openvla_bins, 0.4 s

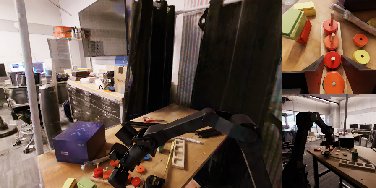R -94 321 547, -56 74 36, 28 -25 93, 33. Camera 480, -1 -97 -25

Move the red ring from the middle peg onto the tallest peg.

128 116 125 128 128 128 91
